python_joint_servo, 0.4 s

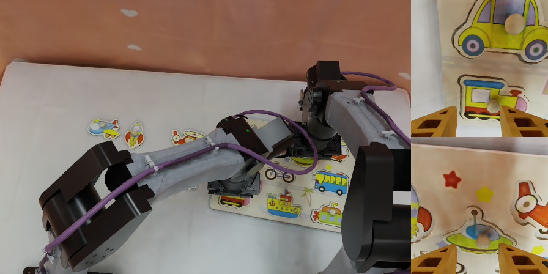R joints 2 107 66 -52 0 3, 312 -218 29, -4 0 -100, -2 -100 0, 30. L joints -53 116 81 -56 0 -53, 222 -60 35, -1 2 -100, 0 -100 -2, 31. Camera 24 -26 813, 37 3 -93, 8 -100 0
right.servo_j([0.039, 1.870, 1.160, -0.902, 0.002, 0.055])
right.gripper.move(0.030)
left.servo_j([-0.919, 2.026, 1.412, -0.979, -0.003, -0.919])
left.gripper.move(0.031)

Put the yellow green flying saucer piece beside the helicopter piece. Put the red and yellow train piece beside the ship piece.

right.servo_j([0.027, 1.868, 1.132, -0.845, 0.002, 0.034])
right.gripper.move(0.031)
left.servo_j([-0.936, 2.057, 1.410, -0.935, 0.006, -0.943])
left.gripper.move(0.032)
